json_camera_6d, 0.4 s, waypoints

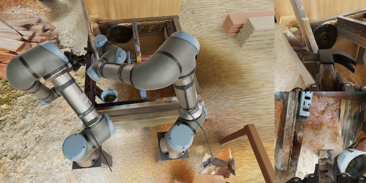R -174 -113 1129, 8 52 85, 23 82 -52, 26. L -403 -264 1232, 40 -53 75, 89 40 -19, 29. Camera 1011, -2 -47 -88
{"right": {"position": [-0.174, -0.113, 1.129], "rotation": [0.970, -0.237, 0.057, 0.232, 0.824, -0.517], "gripper": 0.026}, "left": {"position": [-0.403, -0.264, 1.232], "rotation": [0.204, -0.748, -0.632, 0.895, 0.404, -0.190], "gripper": 0.029}}

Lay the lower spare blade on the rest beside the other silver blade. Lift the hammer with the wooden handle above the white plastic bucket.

{"right": {"position": [-0.264, -0.170, 1.194], "rotation": [0.999, -0.020, -0.036, -0.001, 0.865, -0.501], "gripper": 0.000}, "left": {"position": [-0.403, -0.264, 1.233], "rotation": [0.203, -0.748, -0.632, 0.895, 0.404, -0.191], "gripper": 0.000}}
